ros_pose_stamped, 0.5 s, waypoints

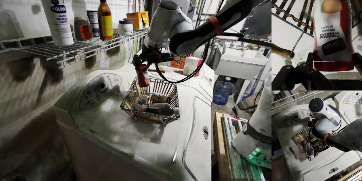R 607 -47 180, 38 -29 -88, 62 78 1, 67. Camera 351 608 456, 34 -78 -52, -90 -42 5
pose: {position: {x: 0.6067, y: -0.0472, z: 0.1796}, orientation: {x: 0.319, y: 0.915, z: -0.077, w: 0.235}}
gripper: {position: 0.0669}

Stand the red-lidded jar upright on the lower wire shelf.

pose: {position: {x: 0.5951, y: -0.0412, z: 0.1876}, orientation: {x: 0.311, y: 0.920, z: -0.079, w: 0.226}}
gripper: {position: 0.0263}
